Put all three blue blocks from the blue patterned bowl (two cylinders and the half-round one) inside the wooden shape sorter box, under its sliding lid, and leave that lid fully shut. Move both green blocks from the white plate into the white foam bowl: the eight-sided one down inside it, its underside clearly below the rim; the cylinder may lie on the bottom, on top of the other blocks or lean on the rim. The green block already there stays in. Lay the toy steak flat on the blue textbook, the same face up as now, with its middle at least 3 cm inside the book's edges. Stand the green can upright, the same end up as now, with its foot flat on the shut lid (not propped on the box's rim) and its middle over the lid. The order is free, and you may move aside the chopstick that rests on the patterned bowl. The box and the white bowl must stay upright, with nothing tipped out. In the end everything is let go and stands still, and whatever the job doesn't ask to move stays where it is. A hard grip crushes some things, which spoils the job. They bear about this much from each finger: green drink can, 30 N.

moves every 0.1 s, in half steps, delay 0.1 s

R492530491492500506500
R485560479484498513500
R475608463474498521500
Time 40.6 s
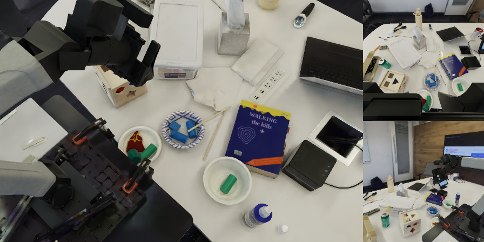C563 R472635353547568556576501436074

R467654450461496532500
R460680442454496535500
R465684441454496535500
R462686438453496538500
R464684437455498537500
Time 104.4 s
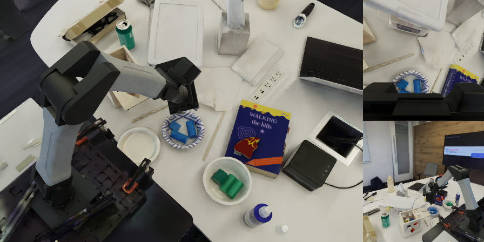C563 R504706362525588540594468512044

R488614476492490509500
R479582486495494509500
R480558491496496508500
R482538491497496505500
R484534493498496504500
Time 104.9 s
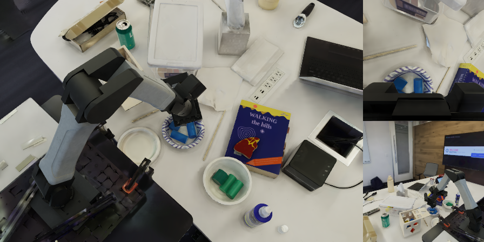C563 R506718359522590539594470517044

R482536491497496505500
R480536491495496507500
R477536488495498507500
R479528486495498507500
R485516491
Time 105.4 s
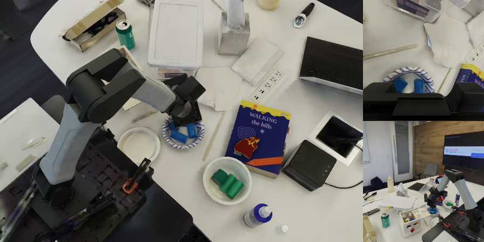C563 R505721359521590538594471518044

R496504498
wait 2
R501508502
R504518502
R504518502
R507518502
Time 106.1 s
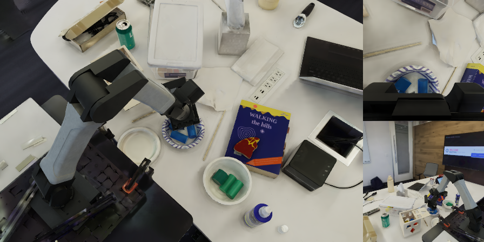C563 R503724357519591537594473519044

R511512507
R513510510
R516510510
R517510512
R520508512
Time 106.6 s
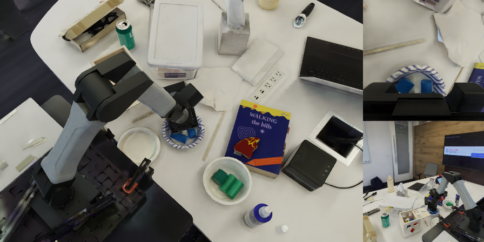C563 R502728357518591536595474520044

R519506510
R518502509
R518496509
R518496509
R518496509
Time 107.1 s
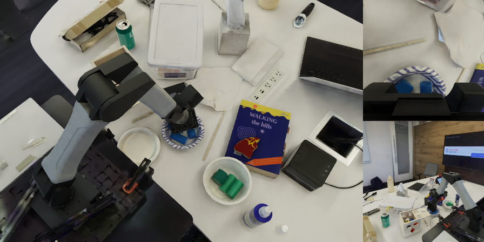C563 R503730357518591537594474520044

R518496509
R513496507
R511496504
R506498501
R504498499
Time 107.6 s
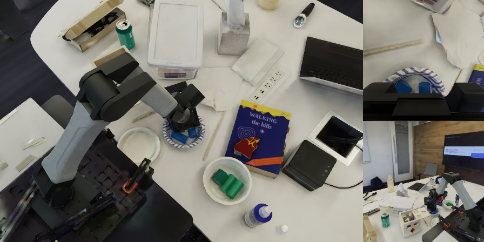C563 R504730358519591538594473519044

R504498499
R503498497
R503498500
R502498499
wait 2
R500498500500500500472
R500498500500500500472
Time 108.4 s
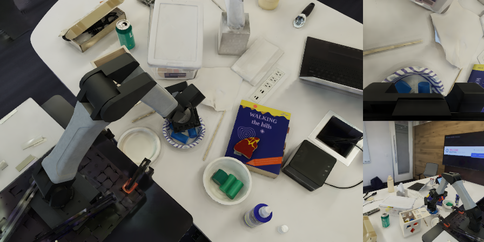C563 R505730358519591538594472519038

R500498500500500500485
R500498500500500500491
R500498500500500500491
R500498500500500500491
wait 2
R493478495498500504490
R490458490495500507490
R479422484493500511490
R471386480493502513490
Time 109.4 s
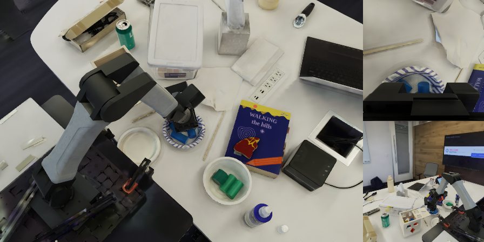C563 R504729358518591537595474519026

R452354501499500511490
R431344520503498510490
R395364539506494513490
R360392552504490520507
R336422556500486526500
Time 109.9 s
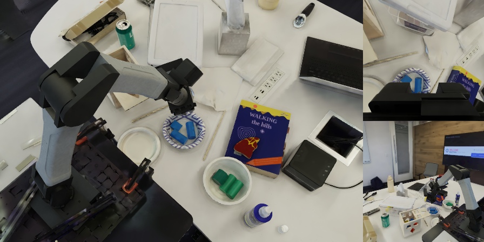C563 R500701363519589541593471520016

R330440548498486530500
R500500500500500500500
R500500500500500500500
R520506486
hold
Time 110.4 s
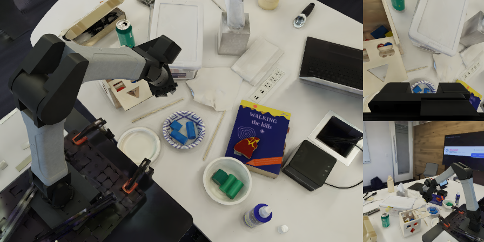C563 R487693372512588545593474526016

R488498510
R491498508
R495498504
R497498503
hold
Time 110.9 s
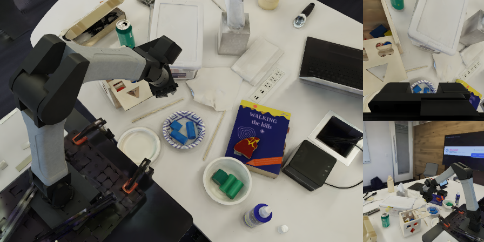C563 R486693372511588545593474527016

hold
hold
hold
hold
R496482488498500501527
R490466478497500505527
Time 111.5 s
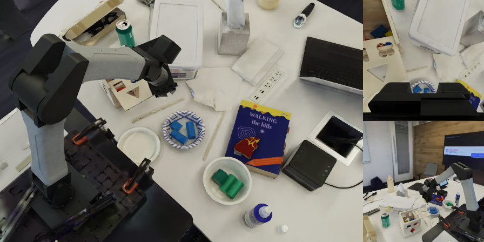C563 R486693373511589545593474527022

R504482461495500509516
R521498447493498513500
R545536435491504520500
R553572429487508531500
R551612436485510538500
